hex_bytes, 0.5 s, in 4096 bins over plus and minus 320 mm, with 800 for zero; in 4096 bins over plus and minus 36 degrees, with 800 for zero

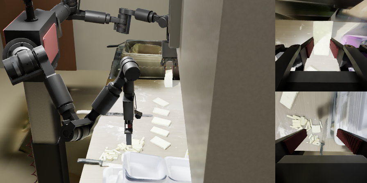R -34 968 1346, 1 100 2, -4 2 -100, 86. L 195 1041 2130, 0 100 -1, 100 0 -2, 42. Camera 1111, 0 48 88, 100 0 0

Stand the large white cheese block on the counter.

80080080080080080000080B7F07A2800800800FFF
